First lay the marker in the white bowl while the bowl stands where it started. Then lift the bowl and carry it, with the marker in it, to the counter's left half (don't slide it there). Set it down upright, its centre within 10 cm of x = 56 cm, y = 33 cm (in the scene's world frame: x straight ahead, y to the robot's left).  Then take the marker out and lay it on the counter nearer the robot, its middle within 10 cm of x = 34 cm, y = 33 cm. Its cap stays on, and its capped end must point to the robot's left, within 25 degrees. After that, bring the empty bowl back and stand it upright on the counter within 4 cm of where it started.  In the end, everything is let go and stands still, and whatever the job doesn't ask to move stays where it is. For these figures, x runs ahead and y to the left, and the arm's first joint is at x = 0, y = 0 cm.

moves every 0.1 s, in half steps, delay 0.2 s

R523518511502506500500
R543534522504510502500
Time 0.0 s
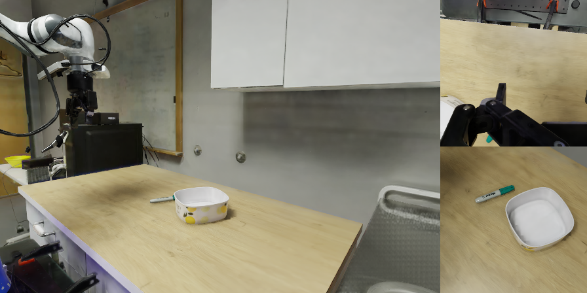C508 R385522449508597478418519554085e340450352

R547536522504512502500
R559546527504514502500
R567550531506516502500
R567548531506516500500
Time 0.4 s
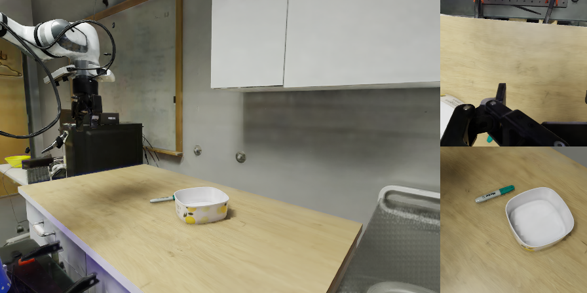C508 R389526451506598479419517556085e341449354

R572552533506518500500
R576552533506520498500
R574550533506518498500
R576552533506518498500
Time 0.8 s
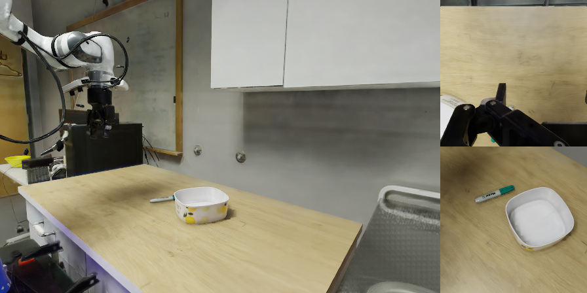C508 R398533456503598482423514562085e345447361

R578554535506520498500
R574550533506518498500
R576550535506518498500
R578550537506518498500
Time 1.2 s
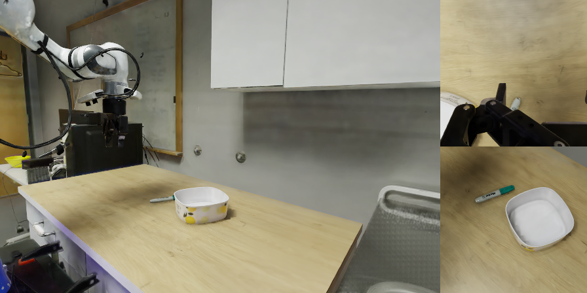C508 R408541461501599486429511569085e350445368

R576544537504518498500
R578546539504518498500
R580550541506520498500
R578548539506518498500
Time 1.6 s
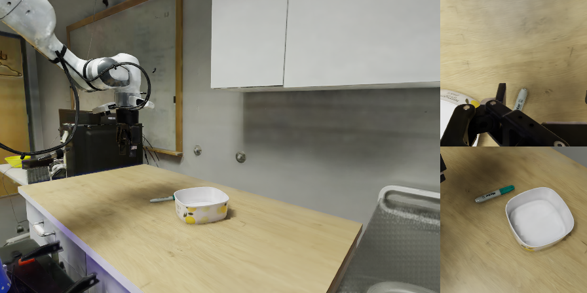C508 R417549465500599489434508575085e357444375

R578552539504518498500
R580554541504518498500
R576550539504518498500
R578554539506518498500
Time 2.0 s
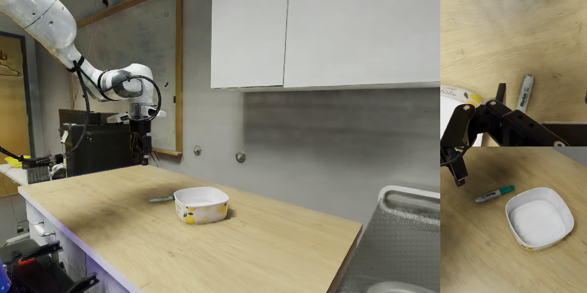C508 R427557470499600493440505580085e365445382

R576554539506518498500
R572552535506518496500
R555538528502514496500
R545534522502512498500
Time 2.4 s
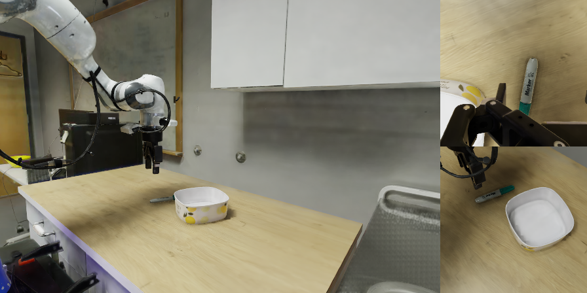C508 R436565475498600496447502585085e373447390

R539530520502510498500
R537528516502510496500
R535526514502510496500
R530522511502508496500
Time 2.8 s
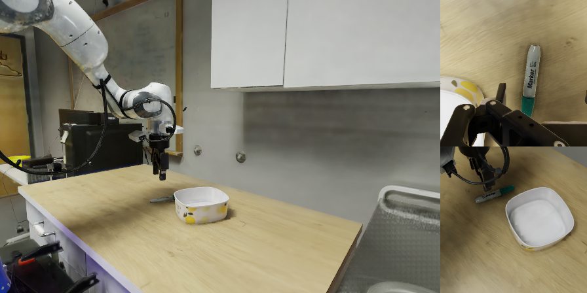C508 R441571478498600498451501587085e379449394

R528518509502506496500
R526514509502506496500
R526514507502506496500
R524514507500508498500
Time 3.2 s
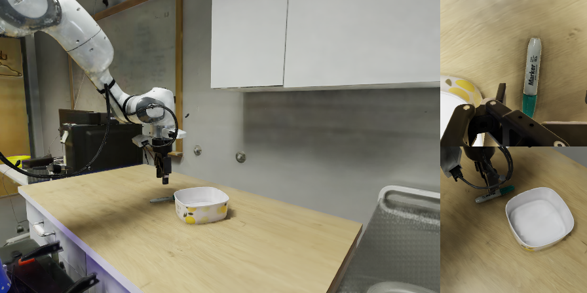C508 R444575479498600499454500589085e382450396

R522512507500506498500
R520506505
R518502505
R516500503
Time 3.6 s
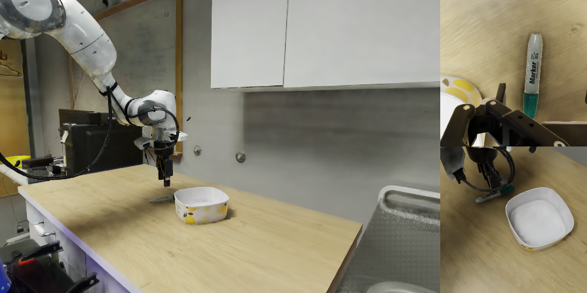C508 R445577480498600500455499589085e383451398

R514498503
R514498501
R512500501
R508500500
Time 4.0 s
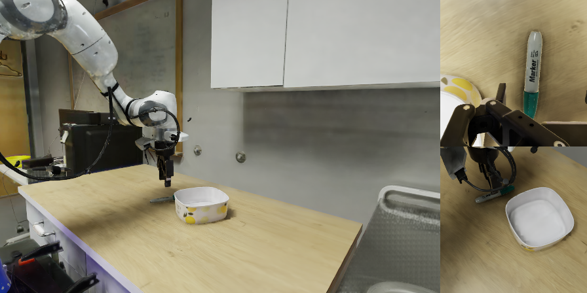C508 R446577480499600500456499590085e384451398

R504502500
hold
hold
hold
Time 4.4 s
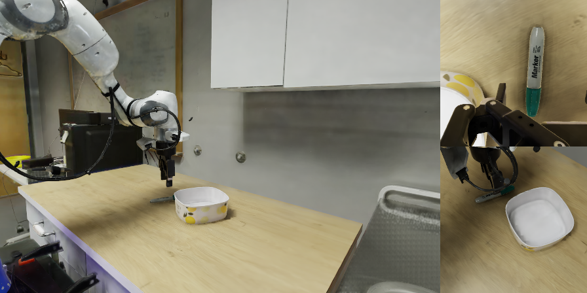C508 R447577480500600500457500590085e384452398

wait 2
R502522498500500500464
R502540496500500500464
R504554494500500500466
R502556494500500500476
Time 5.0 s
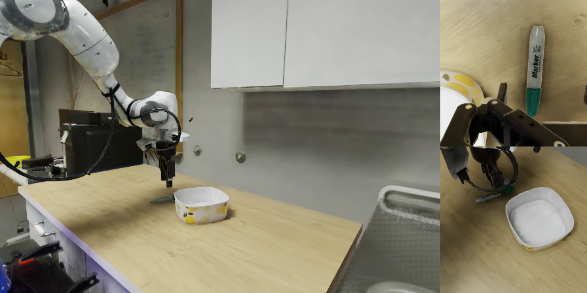C508 R447578480500600500456500590078e385452399

R500550492500500500485
R500540492500500500494
R498530492
R498524490
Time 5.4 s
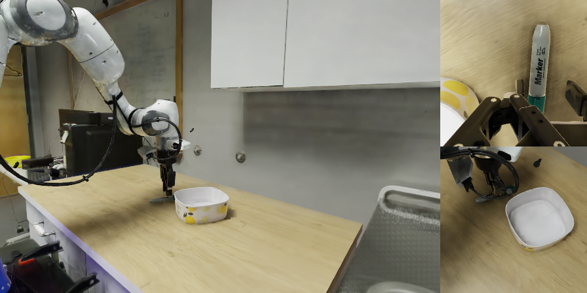C508 R448585480500600500456500590048e388454401

R498520490
R498520490
R498520490
R498516490
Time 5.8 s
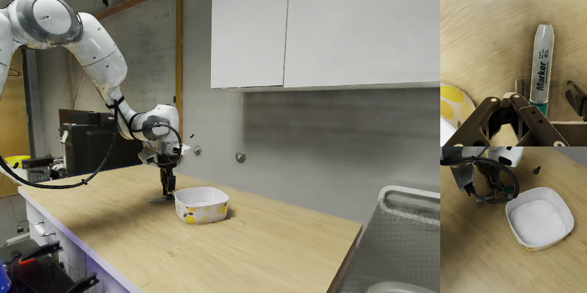C508 R448590480499600500456500590049e390456403

R498512490
R498506490
R498502490
R498500490
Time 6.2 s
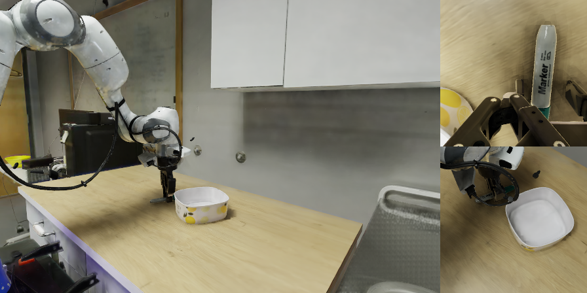C508 R448592480499600500456500590049e391456404

R498500490
R498500490
R496500492
R496498494
R496496496
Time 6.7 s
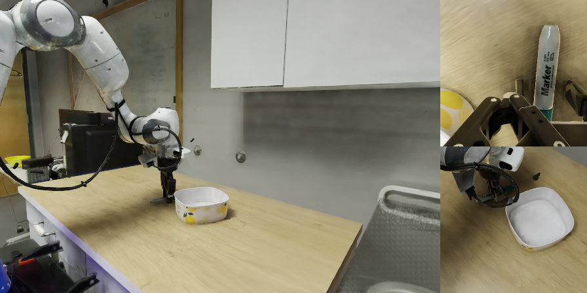C508 R448593480499600500456500590049e391456404

R498494498
R498494498
R498494500
R498496500
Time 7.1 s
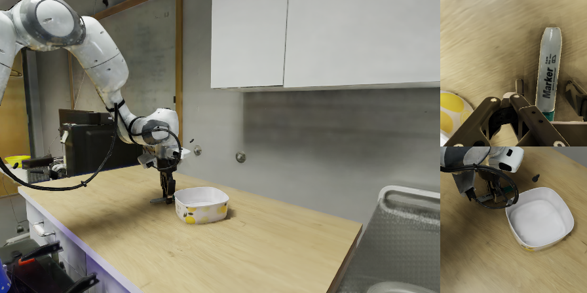C508 R448593479500600500456500590049e391456404

hold
hold
hold
hold
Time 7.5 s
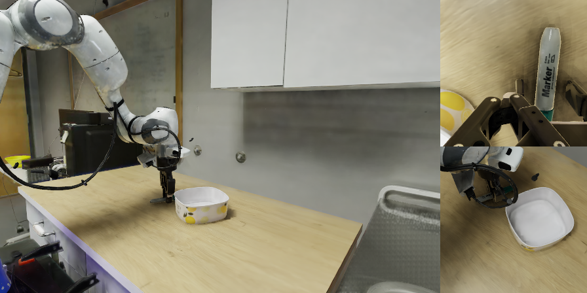C508 R448592479500600500456500590049e390456404

R500500500500500500460
R500500500500500500460
R500500500500500500460
R500500500500500500464
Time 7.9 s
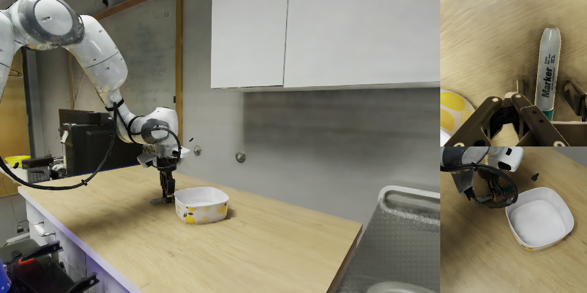C508 R448592479500600500456500590041e390456404

R500500500500500500473
R500498500500500500480
R500464500500496500480
R500428500500492500480
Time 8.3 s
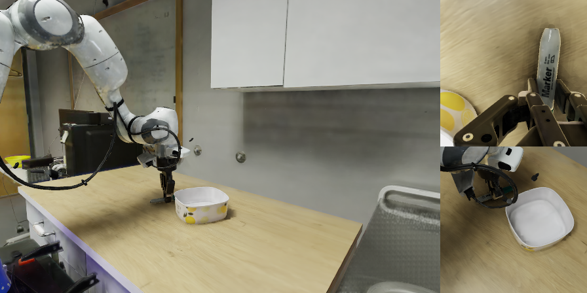C508 R448592479500600500456500590021e390456404

R506390494498482500490
R509364488498472502490
R529382473500468502490
R548412460500468504490
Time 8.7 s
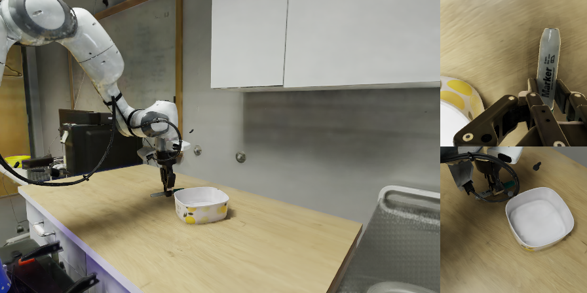C508 R449583479501600500453501588021e387453400

R556446451500470506490
R566480447500472508490
R570498449502472508490
R570506453502472508490
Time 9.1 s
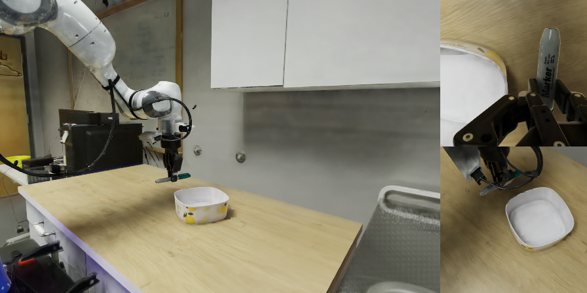C508 R456569472504600499442503581021e382450394

R572508455502472508490
R574510459502472508490
R573512465502474508490
R557512479504480510490
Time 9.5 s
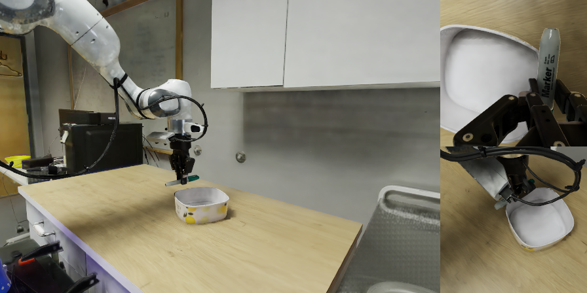C508 R466569462504600498433504574021e384450392

R549514486504482510490
R544512492504482508490
R540510492502482508490
R538510494502484508490
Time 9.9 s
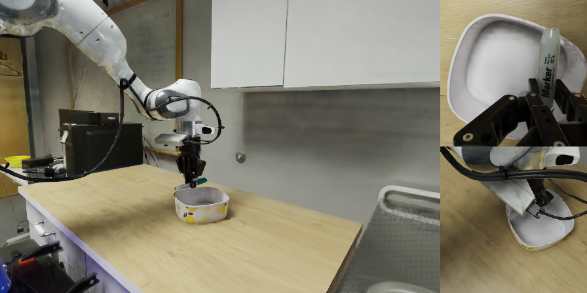C508 R474569456503600498427503568021e387450391

R534510497502486508490
R530510499504488508490
R528510501504490508490
R526508501504490508490
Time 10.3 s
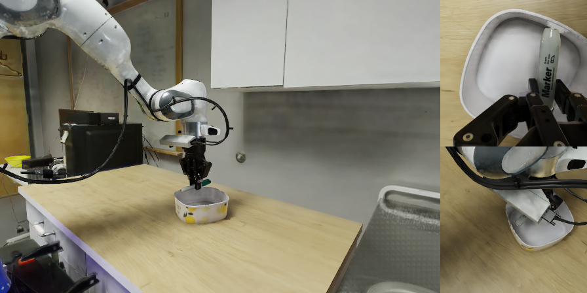C508 R478570453503600498423503564021e389451391

R526508501504490508490
R524508501504490508490
R518508505504492508490
R514508509504494508490
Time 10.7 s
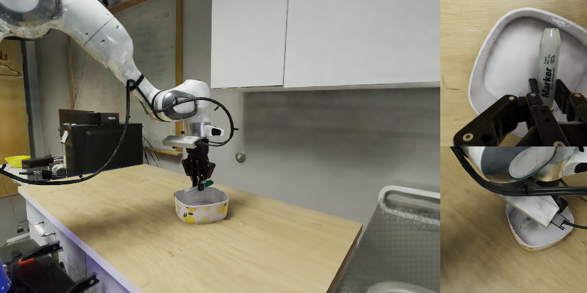C508 R481570451503600498422503562021e390452391

R511508512504494508490
R511508514504494508490
R511508512504494506490
R511508512504494506490
R508508510502496506490
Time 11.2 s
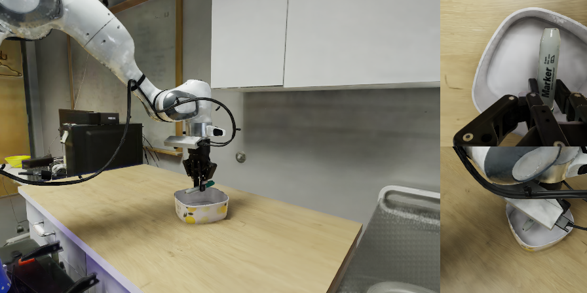C508 R482570450502600498421503561021e391452392

R506506508
R504502508
R500500506
hold
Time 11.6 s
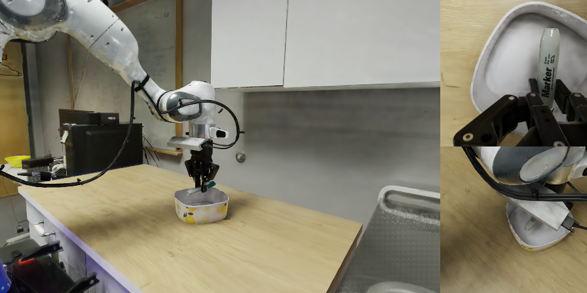C508 R483571451500600499420500560021e392453392

R496498500
R496498498
R498498496
R498498496
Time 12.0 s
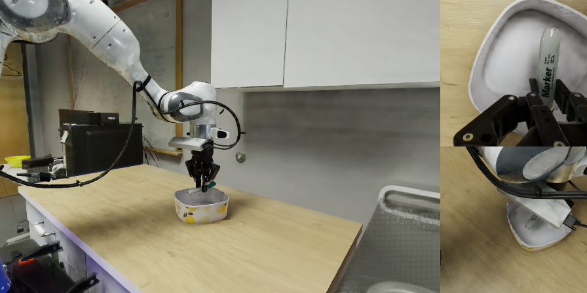C508 R483571452500600500420500559021e393453393

R498498496
R498498496
R496498498
R496498498
R496498498
R496498498
R496498498
R496498498
R496498498
R496498498
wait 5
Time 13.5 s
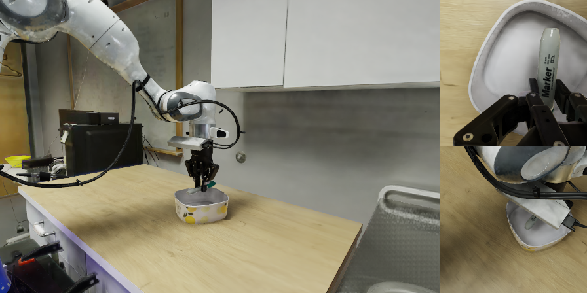C508 R483571452500600500420500559021e393453392

hold
R502530500
R500556502
R502572502
R508564506
R512562509
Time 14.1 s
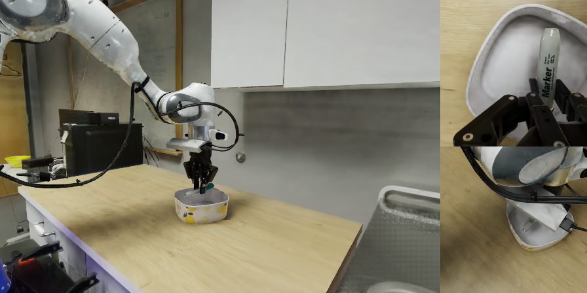C508 R481574451499600499420499559021e393453393

R514554509
R514550509
R514546509
R514540509
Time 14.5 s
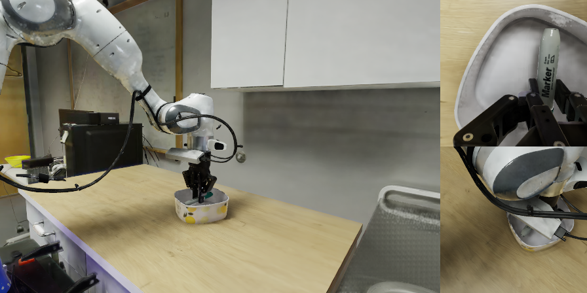C508 R481581451498600499420499559021e396455394

R514536509
R514534509
R514534507
R514534507
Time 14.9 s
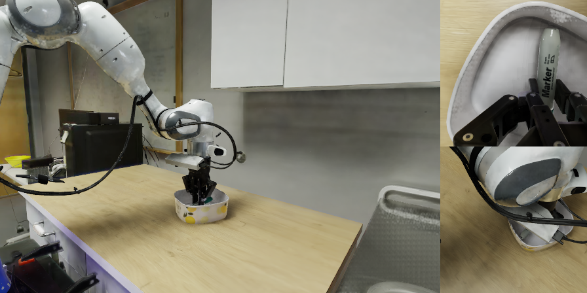C508 R480585451498600499420499559021e398456395

R514528507
R514522507
R514518507
R514516507
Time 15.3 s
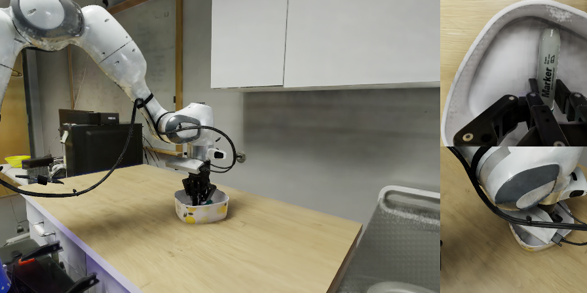C508 R480588451498600500420499559021e399457396

R512514505
R510510504
R508504504
R508500502
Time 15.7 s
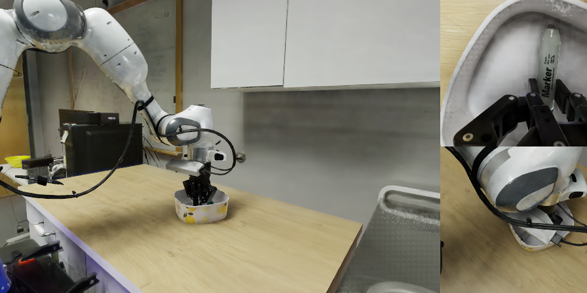C508 R481590452499600500420499560021e400458396

R506498502
R504498500
hold
hold
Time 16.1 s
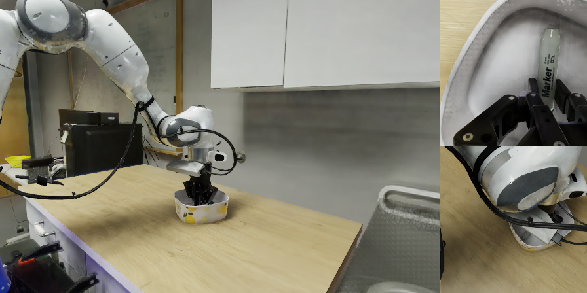C508 R482590452500600500420500560021e400458397

hold
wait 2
R498500498500500500528
R498500498500500500528
R498462498500508500528
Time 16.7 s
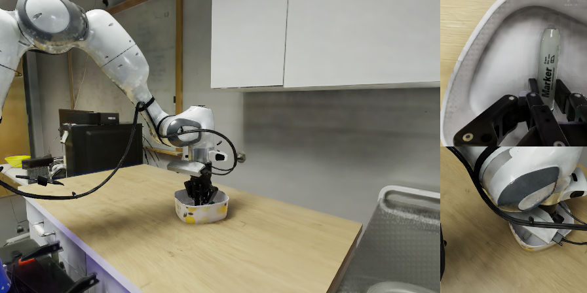C508 R482590452500600500420500560021e400458397

R498426498498516498519
R494386502496530496511
R488356507496540494500
R471384531494544494500
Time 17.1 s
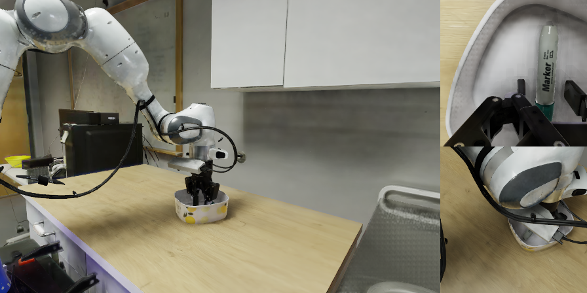C508 R484586453501600499423501564047e399458397

R458424550494542496500
R453466560494536498500
R459498558494530498500
R470510547496526500500
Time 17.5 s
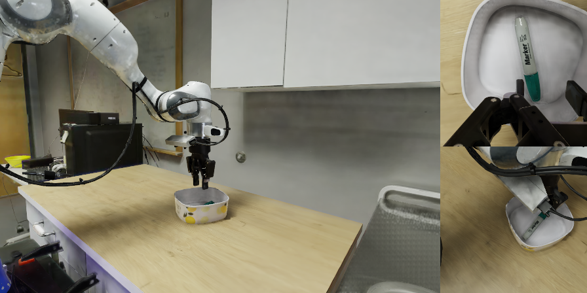C508 R481570458504600497438505579049e392454395

R482516537496520500500
R489514529496516500500
R491512524496514502500
R491510520498512502500
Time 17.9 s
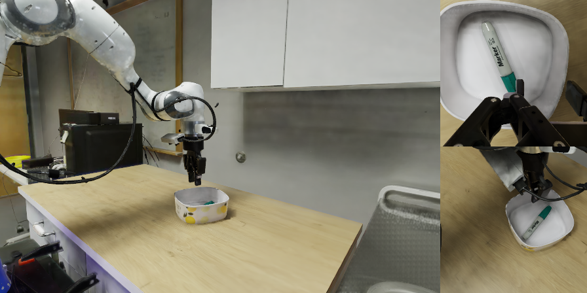C508 R476570466504600494449507586049e391454398

R491508518498510502500
R491506518498508502500
R491506518498506502500
R491506516498506500500
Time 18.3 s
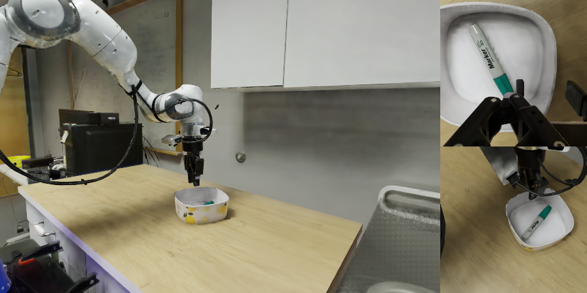C508 R475572469504600493455508589049e392455400

R493504512
R494504506
R496502504
hold
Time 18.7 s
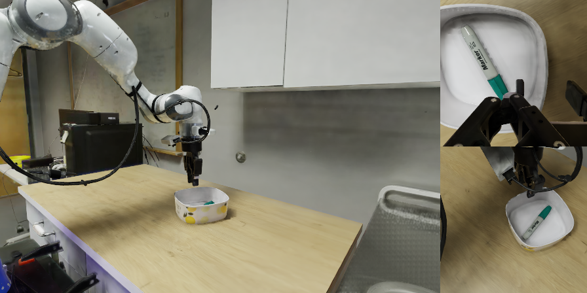C508 R474573472505600493457509590049e392456401

hold
hold
R498518498
R498530498498498502500
R500538496
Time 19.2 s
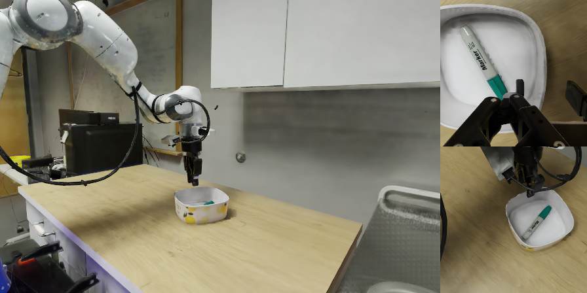C508 R474573472505600492457509590049e393456401

R502540498
R504534500
R506528502504496498500
R506522502
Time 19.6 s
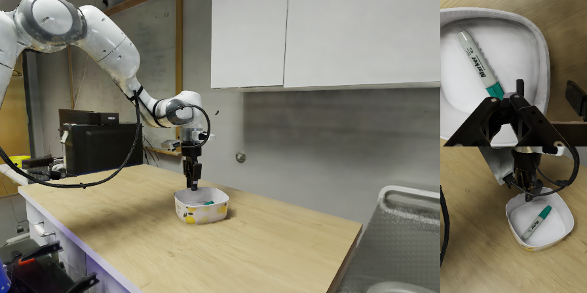C508 R473577471503600490457510590049e394457403

R506520500
R504520498
R504520498
R504514496
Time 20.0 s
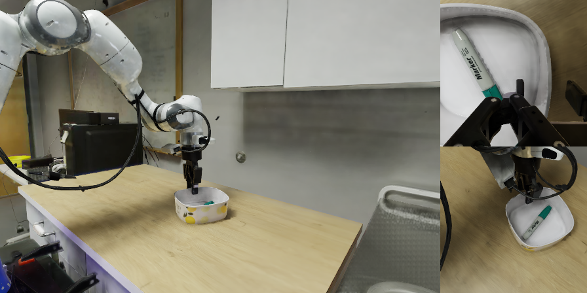C508 R473581471503599490456510589049e395458404

R504510496
R504506496
R504504496
R504502496
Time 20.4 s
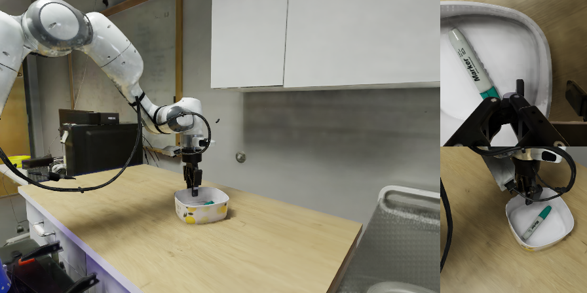C508 R473583471503599490456510589049e396459405

R504502496
R502502494
R500502494
R498500494
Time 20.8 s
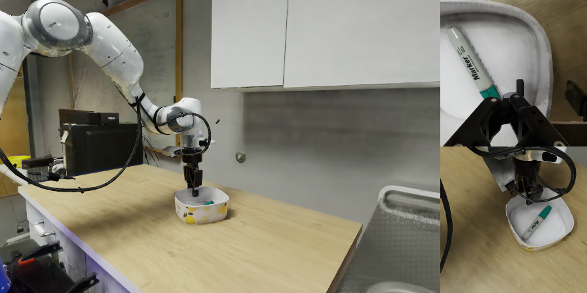C508 R474583472504600491456509589049e396459405

R496496498
R496494498
R496492500
R496494500
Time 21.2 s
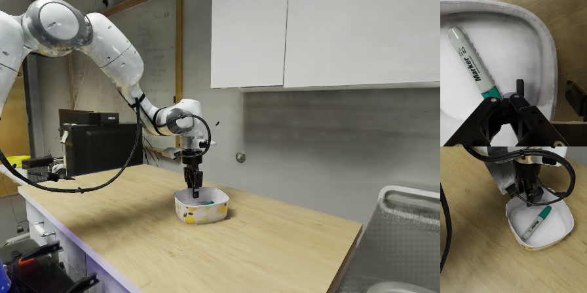C508 R474584471504600492456509589049e396459404

R496494498
R496496498
R496498498
hold
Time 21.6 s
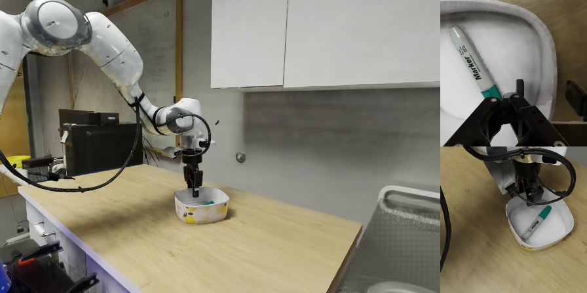C508 R474583471504600492455509589049e396459404

hold
hold
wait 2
R500500502500500502460
R500500502500500502460
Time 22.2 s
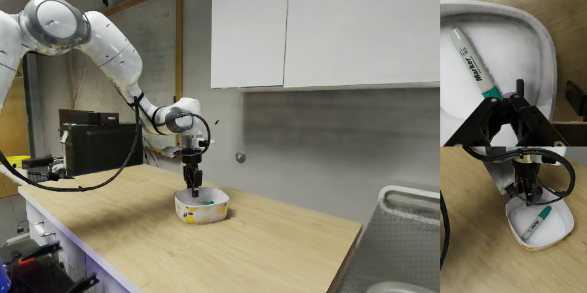C508 R474583471504600492455509589049e396458404

R500500502500500502460
R500500502500500502464
R500500502500500502473
R500500502500500502482
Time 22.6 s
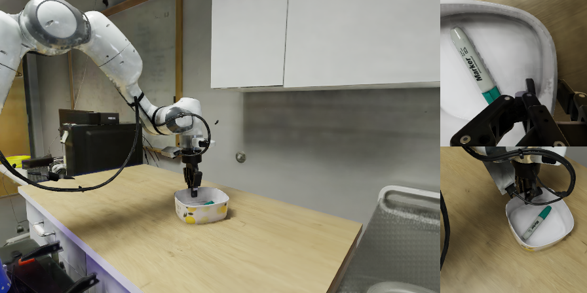C508 R474583471504600492455509589027e396458404

R498478502500500502491
R498454504
R488432509
R481414515
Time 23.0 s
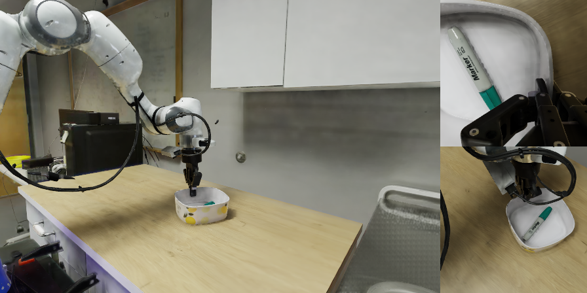C508 R474582471504600492455509589005e395458403

R483428513
R488452509
R494476504
R498492502
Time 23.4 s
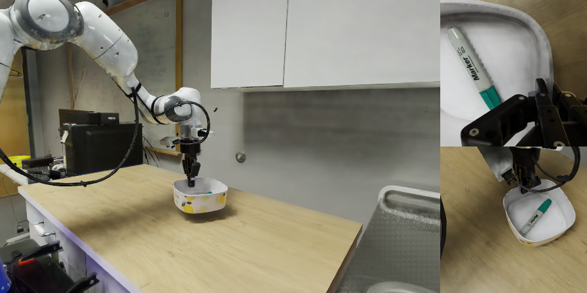C508 R472573472503600492454508589005e393456401

hold
hold
hold
hold
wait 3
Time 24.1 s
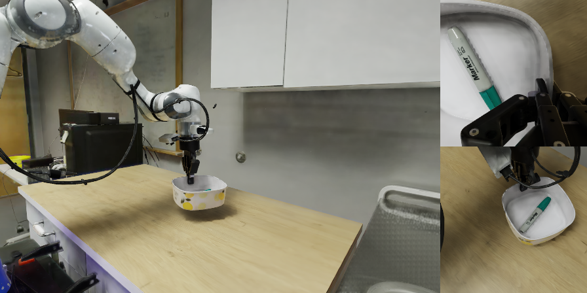C508 R471572472503600493454508589005e392455401

R502496500
hold
hold
hold
